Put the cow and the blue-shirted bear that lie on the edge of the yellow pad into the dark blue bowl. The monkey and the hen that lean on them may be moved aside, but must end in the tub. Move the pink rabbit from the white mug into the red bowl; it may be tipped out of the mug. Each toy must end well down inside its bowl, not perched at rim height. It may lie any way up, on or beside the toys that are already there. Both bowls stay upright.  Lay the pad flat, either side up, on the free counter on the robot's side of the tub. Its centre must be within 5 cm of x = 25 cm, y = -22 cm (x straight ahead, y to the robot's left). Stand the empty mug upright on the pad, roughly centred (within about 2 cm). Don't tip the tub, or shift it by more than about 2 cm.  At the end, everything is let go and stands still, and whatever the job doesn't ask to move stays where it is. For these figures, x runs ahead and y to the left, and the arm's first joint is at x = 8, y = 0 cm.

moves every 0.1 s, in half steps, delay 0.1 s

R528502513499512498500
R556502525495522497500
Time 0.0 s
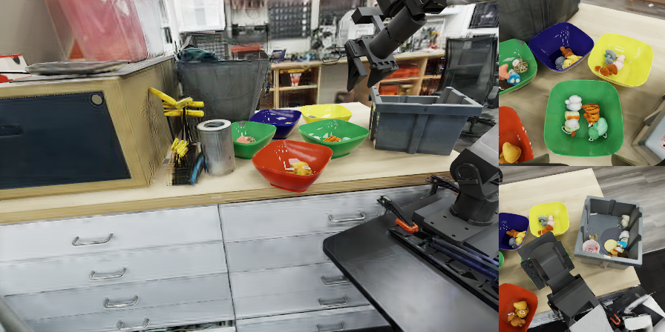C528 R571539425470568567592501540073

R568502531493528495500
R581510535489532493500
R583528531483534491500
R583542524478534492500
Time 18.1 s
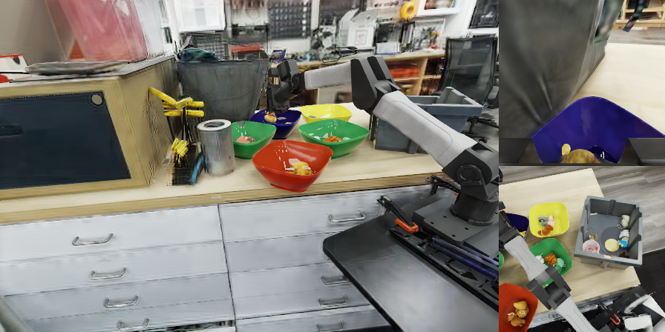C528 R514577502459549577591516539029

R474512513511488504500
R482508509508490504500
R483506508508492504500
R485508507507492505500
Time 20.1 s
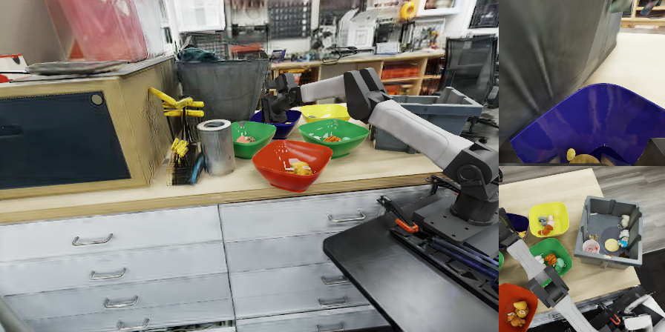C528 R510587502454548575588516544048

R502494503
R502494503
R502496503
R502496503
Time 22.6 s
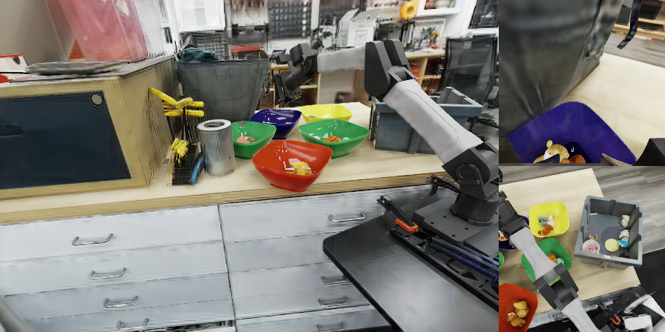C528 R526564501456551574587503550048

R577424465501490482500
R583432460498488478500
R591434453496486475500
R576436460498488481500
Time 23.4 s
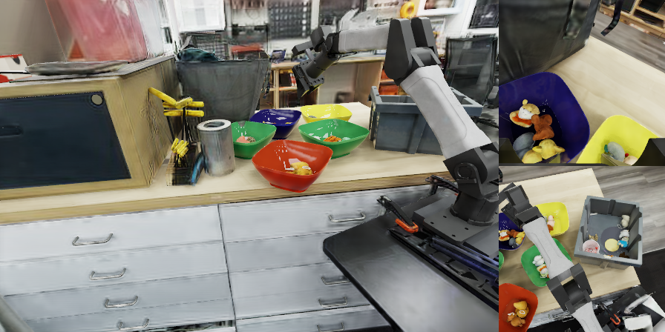C528 R548557495462563567581487558048

R578438453499488480500
R581436454499486480500
R589438445498486478500
R575442450499488483500
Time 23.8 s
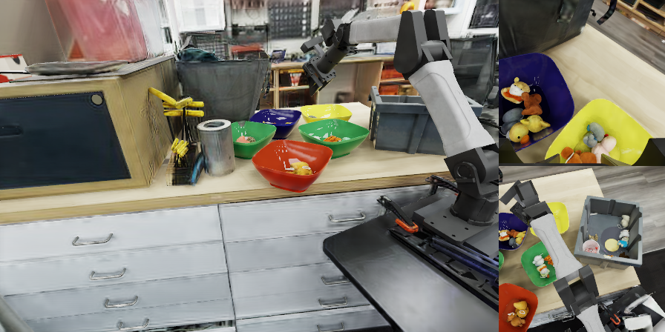C528 R560554492465568564576480562048

R577440449501488482500
R577440449499486480500
R585442443498484478500
R571446448499488483500
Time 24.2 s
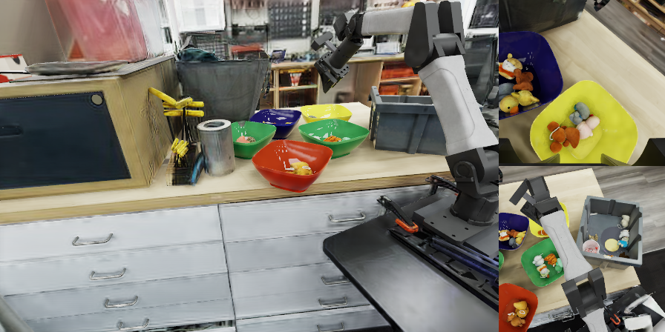C528 R571552488469573561571474566048

R576444447501488482500
R578446443499486480500
R584446438498484478500
R570448447499488483500
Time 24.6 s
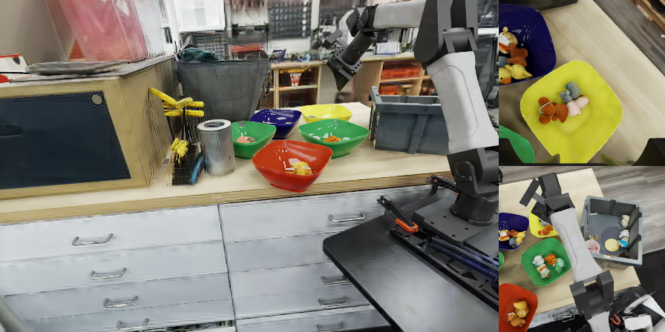C528 R583549484473577558564469570048

R572450446499488483500
R575452443498486481500
R581454438498484478500
R569454445499486483500
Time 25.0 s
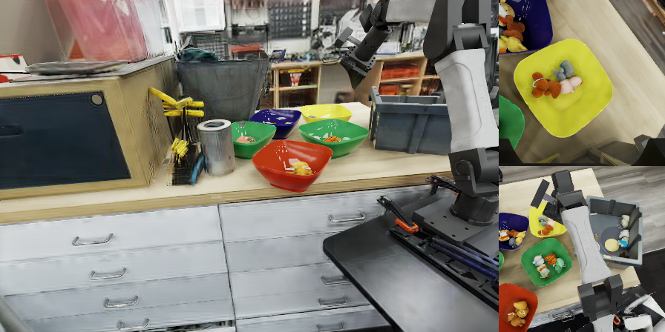C528 R595548480478580555558465574048

R570458444498486481500
R572462446498484481500
R581466441497484480500
R567466447498486484500
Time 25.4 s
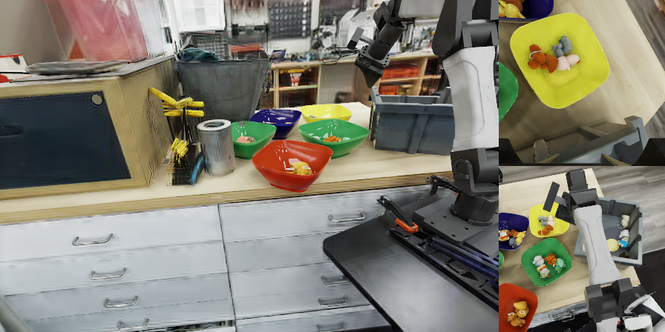C528 R607547476482584552550462578048

R567472449496486482500
R565480451495484481500
R573490447494482479500
R562486453494486482500
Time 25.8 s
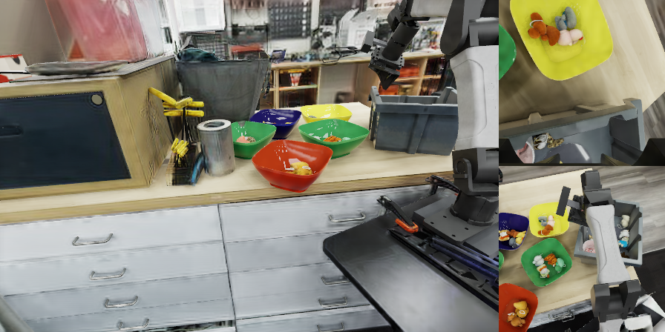C528 R618549472486587547542462582048

R566486455495486481500
R567488459497484480500
R578500456493484478500
R567496459494488479500
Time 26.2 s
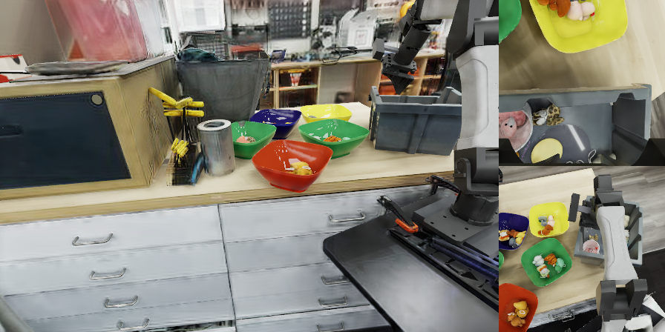C528 R628554468489590542534464587048

R569496461494488479500
R567506462493486478500
R576516460489484476500
R567508465491488479500
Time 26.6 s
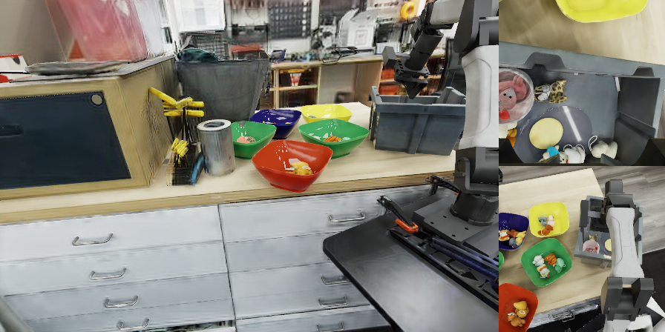C528 R638558464493592537526466590048

R570512470491488479500
R572526471488486479500
R575540469485486478500
R566538473487488480500
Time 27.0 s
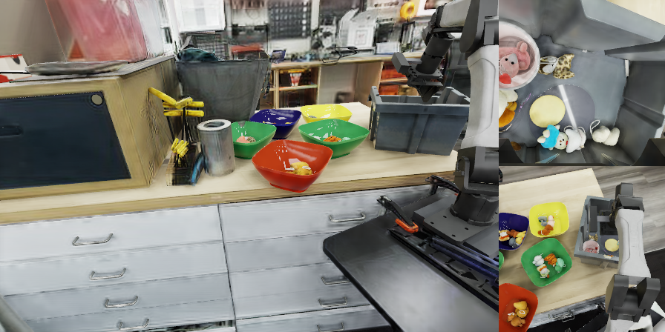C528 R648561461498594534517467593048

R552544482486492486500
R537542491488492489500
R529540495491494492500
R526532494494496492500
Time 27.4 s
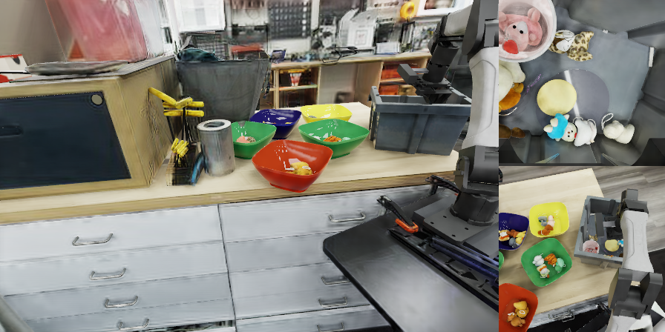C528 R654568458500596526512474596048

R525524493494498492500
R525520493495500491500
R522520493495500494500
R522518493495500494500
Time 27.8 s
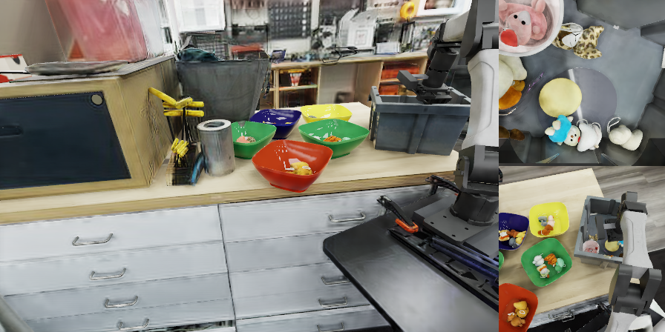C528 R656572458500597523510477597048

R522520493495500494500
R522518493495500494500
R521512494498502494500
R519504495499502493500
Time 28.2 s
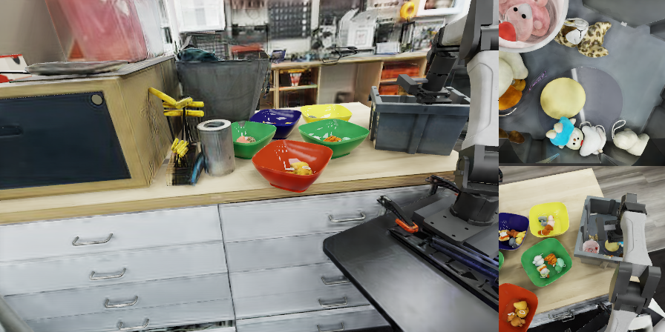C528 R656575457500598521509480597048

R519500495501502494500
R516500495501502494500
R516500495501502494500
R516500495501502494500
R515498496
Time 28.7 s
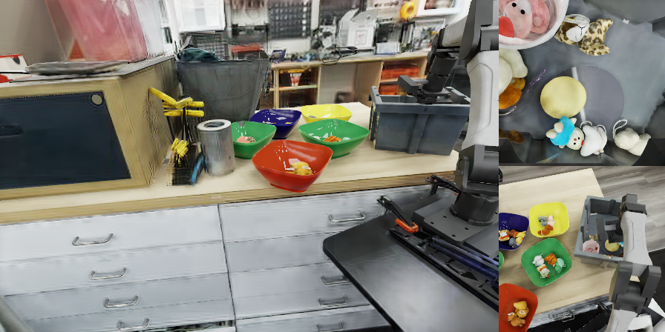C528 R657576457501598520509480598048

R510496497
R504494499
R500494500
R497494500
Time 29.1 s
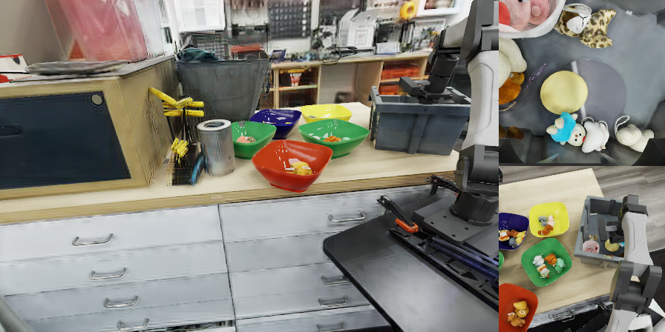C528 R659576456503598520509480598048

R498492501
R498492501
R498492501
R498492501
R498492501
R498492501
R498494501
R496522498493498501500
R493544495485496504500
R492558493481496505500
R493572491479498506500
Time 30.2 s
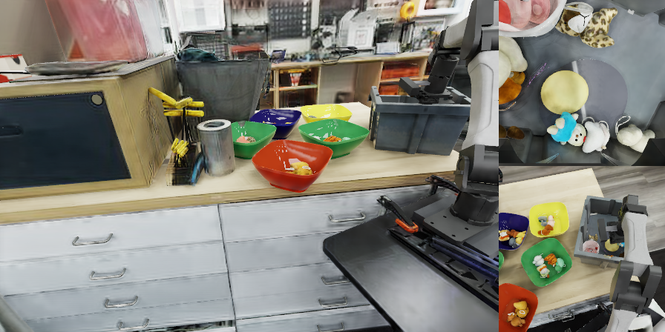C528 R659577456503598519509481598048

R493574488478498507500
R493562488482498506500
R493552488484498505500
R493540491487498506500
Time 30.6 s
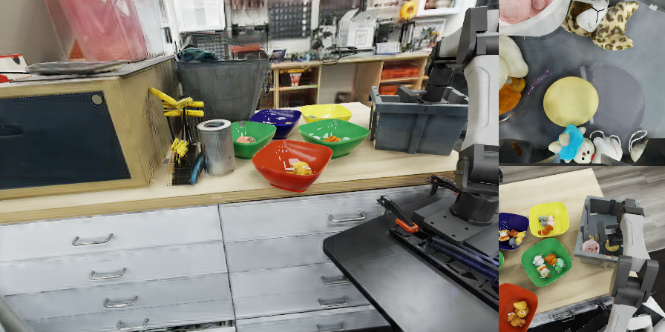C528 R659585455501599513509487599048

R494540489487500506495
R493542488485500504495
R491544489485500504500
R493544488485500504500
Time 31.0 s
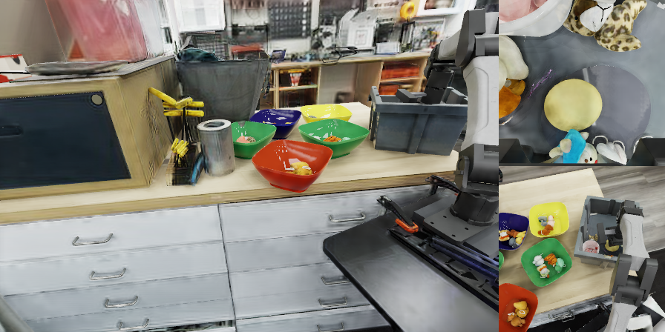C528 R659587455500599511509489599041

R493544488485500507500
R493540488487500506500
R491536489488500504500
R493530491488500504500
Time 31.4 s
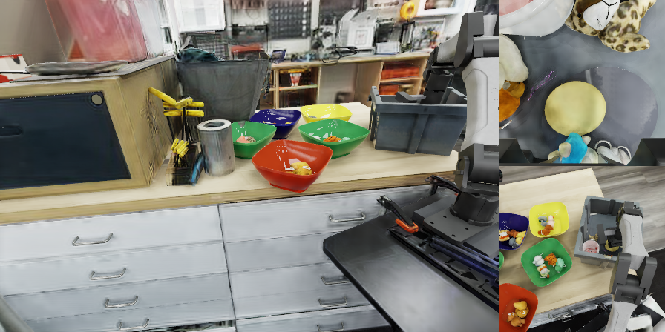C528 R659589455500600510509490599042

R493530491488500504500
R493530491488500504500
R493530491488500504500
R494528489491500505500
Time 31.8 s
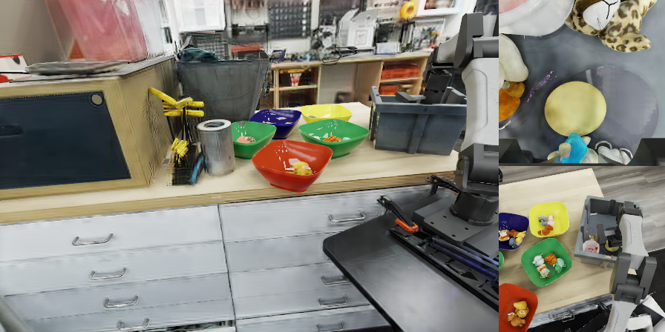C528 R659589455499600509509491599042

R493528491491500505500
R493526491492500503500
R493526491492500503500
R494524489494500505500
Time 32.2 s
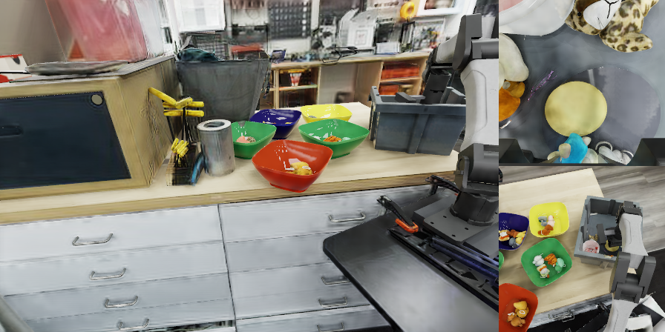C528 R659590455500600508508493599042

R494524489494500505500
R494524489494500505500
R493524491494500505500
R494524489495500504500
R494524489495500504500
R494524489494500505500
R494524489495500504500
R494524489495500504500
R494500492500500503500
R495478494506500501500
R495478494
R495480494
R495480494
R495480494
R495480494
R496480498
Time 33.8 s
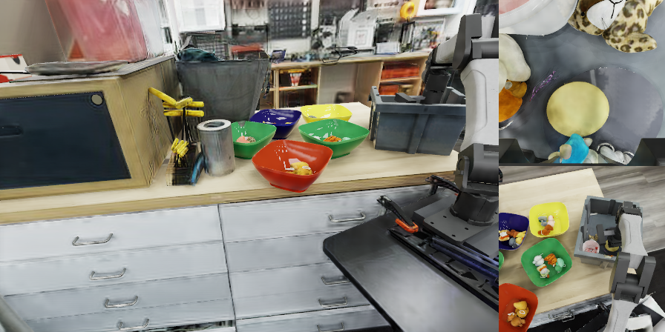C528 R659590454500600506508494599042

R498478504507500499500
R500474510510500500500
R501470514510500500500
R502470516512500498500
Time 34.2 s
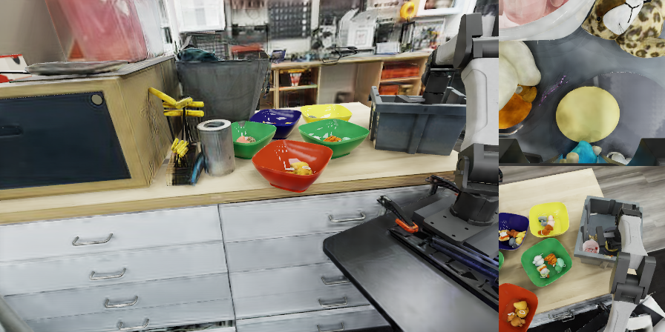C528 R658591452499600505508495600042

R502478516509500498500
R504486512506500498500
R504494512
R506496511
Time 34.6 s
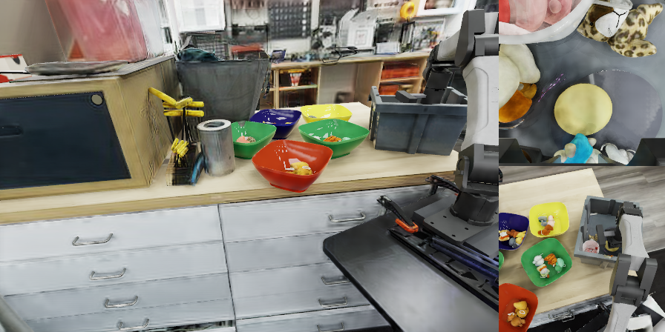C528 R657588452499600508508493599042

R505496509
R503498508
R502502506
R501504502
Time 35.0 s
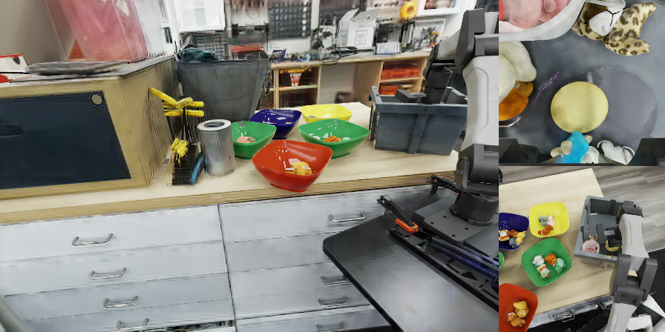C528 R658587454500600509508491599042

R501504502
R500506497
R500506497
R500506497
R499506498
R499506498
R500506497
R500506497
R499518496496500501505
R499528493494500502505
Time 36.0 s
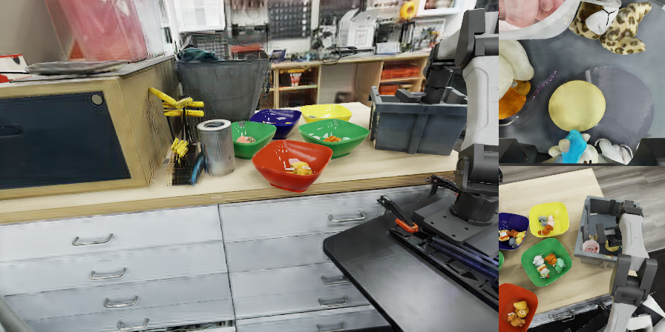C528 R658586454500600510508490599043

R499534493494500502500
R498538491494500502500
R497544490492500503500
R496550485490500503500
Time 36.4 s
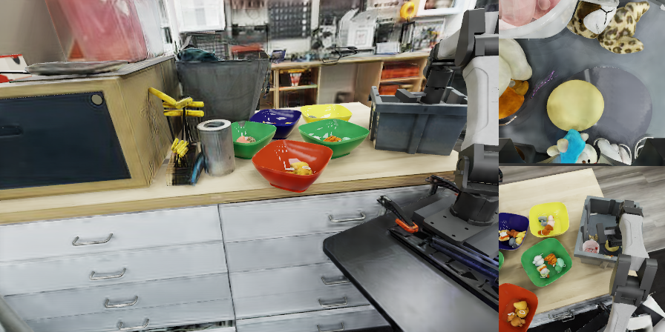C528 R658586455500599511508489599046

R494556482487500506500
R492560481485500507500
R492556481487500506500
R492548481488500504500
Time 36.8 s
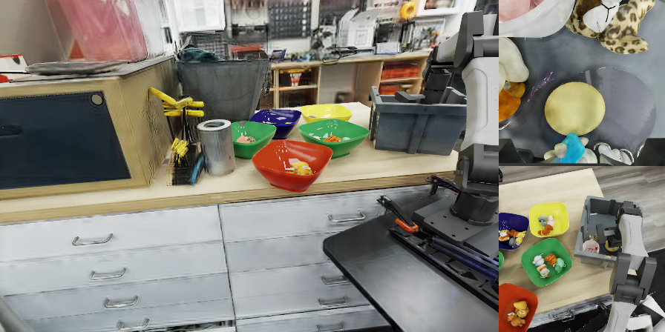C528 R658589455500600510508490599046

R492542483488500504500
R494542482488500504500
R494540482488500504500
R494540482488500504500
R494540482490500503500
R494540482490500503500
R494538482490500503500
R494538482490500503500
R495536484491500505500
R495536484491500505500
R495536484491500505500
R492536483491500505500
R492536483491500505500
R492536483491500505500
R492536483491500505500
R492536483491500505500
R492536483491500505500
R500500500500500500500
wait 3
R500488500502500499500
R500476500504500499500
R496474495504500499508
R493474491504500499508
R490474485502500499506
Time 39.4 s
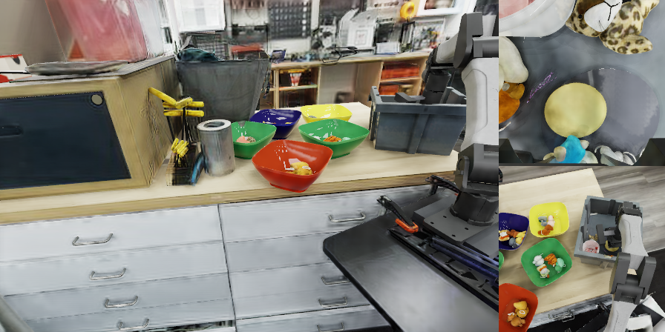C528 R658590454500600509508491599051

R492468486
R497452500508500497500
R501448504512500496500
R502446506512500496500
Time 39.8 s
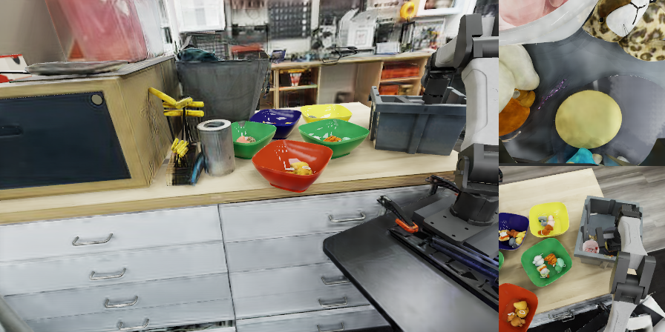C528 R657593451498600505508495600055

R502446506512500496500
R503442510513500494500
R503442510513500494500
R505442509512500496500
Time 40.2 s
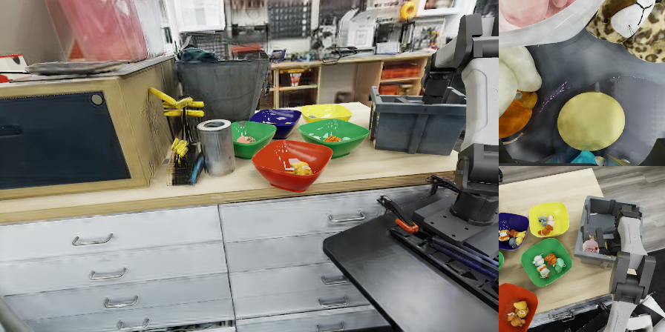C528 R657593451498600504508496600055

R505446509512500496500
R503460508508500497500
R501480504
R500496500
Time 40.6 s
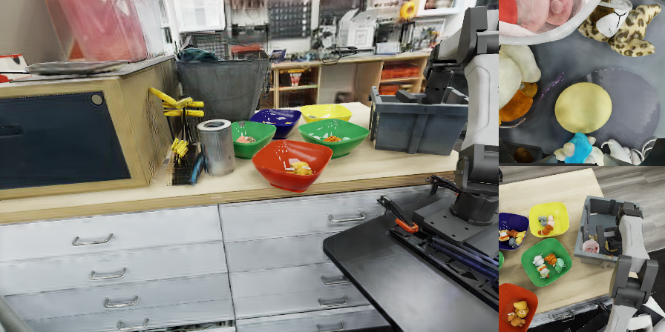C528 R658587452500600510508490599055

hold
hold
R499504496498500501506
R499506493498500501506
R499516493494500502505
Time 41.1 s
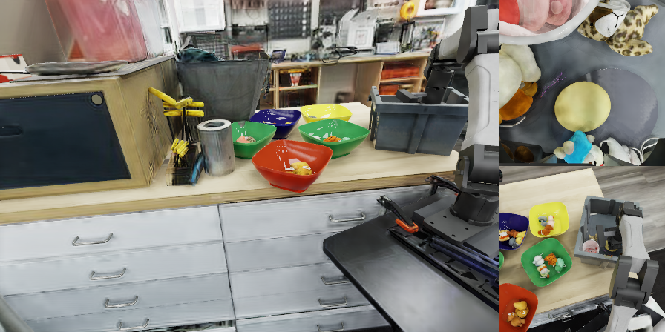C528 R658586452500599510508490599058

R498526494492500503500
R498532494492500503500
R498532494492500503500
R496538495491500505500
R496544495491500505500
R496550495488500504500
R496556495488500504500
R498556494488500504500
R498550491488500504500
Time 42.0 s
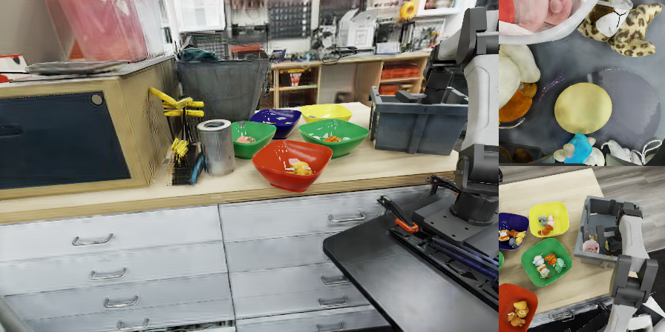C528 R658588452500600509508491599060

R499542493491500505500
R498540494491500505500
R496540495491500505500
R496540495491500505500
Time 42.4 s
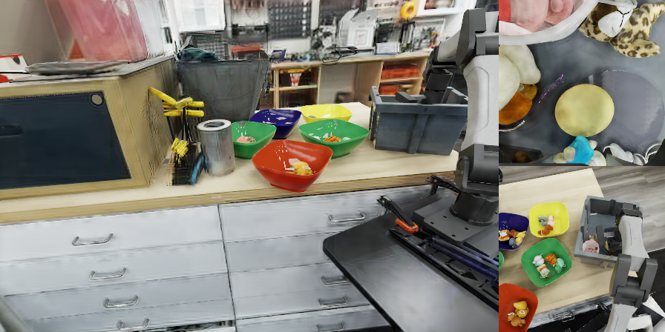C528 R658589452500600508508492599060

R497536492492500503500
R498522494
R498506497
hold
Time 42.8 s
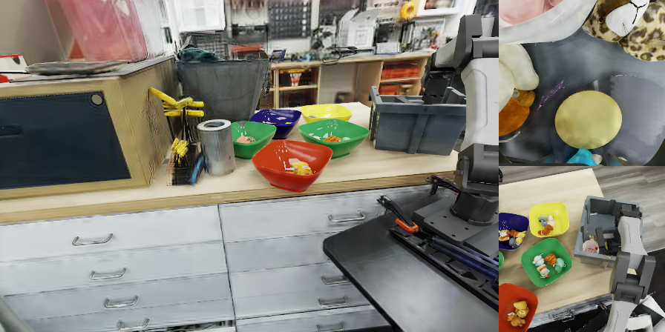C528 R657593452498600505508495600060

hold
hold
hold
hold
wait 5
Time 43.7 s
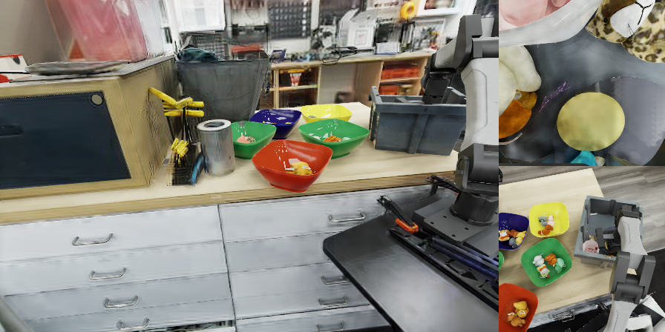C528 R657594451498600504508496600060

R500498503
R501496504
R503498508502500499495
R504498512502500499495
R504500512502500499495
R505502509502500499495
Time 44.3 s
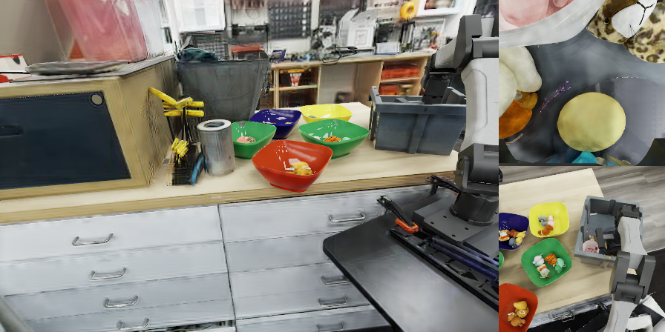C528 R657594451498600504508496600053

R506502511502500499495
R505502509502500499495
R503502510502500499495
R505502509502500499495
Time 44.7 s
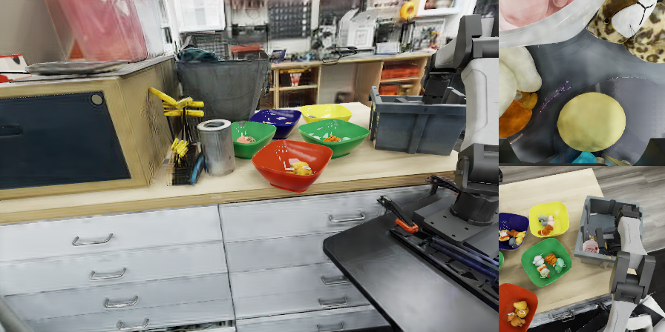C528 R657594451498600504508496600044

R505502509502500499495
R505502509502500499495
R505500509502500499495
R503500508502500499495
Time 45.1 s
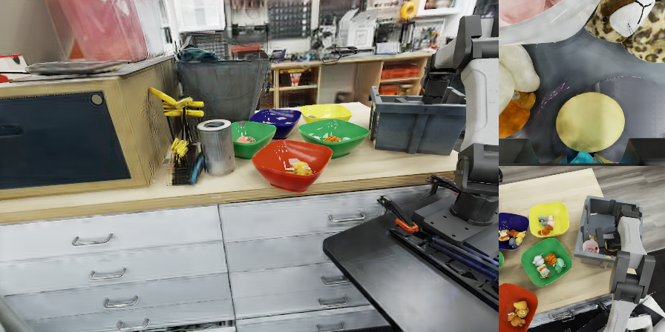C528 R657594451498600504508496600034

R504498505500500500495
R501500502500500500495
R500500500500500500495
R498500497500500500495
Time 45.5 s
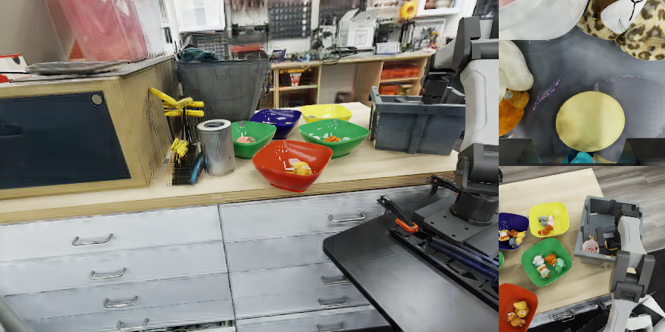C528 R658594453498600505508495600027

R499500496500500500495
R499500496500500500495
R499500496500500500495
R497488500502500499509
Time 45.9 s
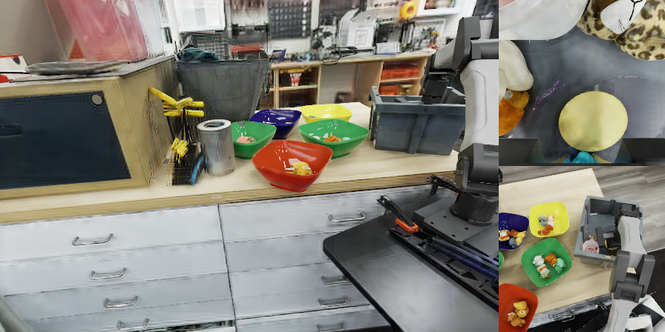C528 R658594453498600505508495600024

R498476504504498499500
R496448511512498496500
R493420521518496494500
R482386532525494490500
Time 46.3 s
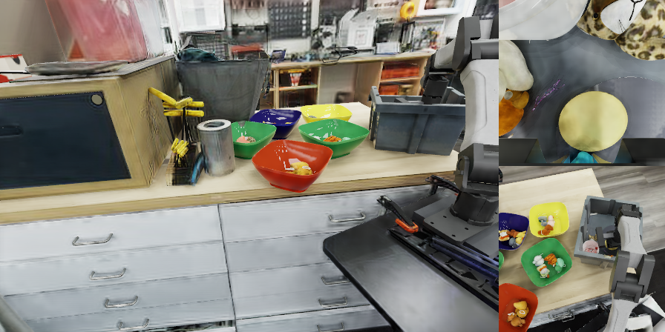C528 R658594453498600505508495600025

R472354542534490488500
R474370538530492489500
R483402526524494491500
R494438515515498496500
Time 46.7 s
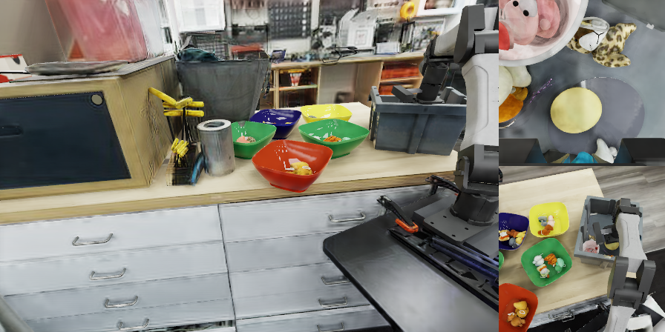C528 R655582457502599515504485599025

R502460509510500497500
R501462507510500497500
R501462507510500497500
R501462507509500498500
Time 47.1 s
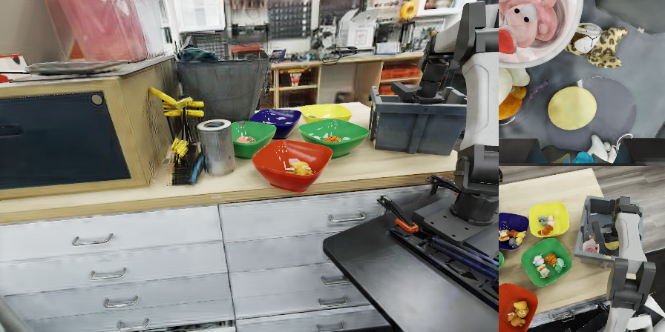C528 R654580457502599516504484599025

R501466507508500497500
R501476507506500498500
R499488506
R500496503
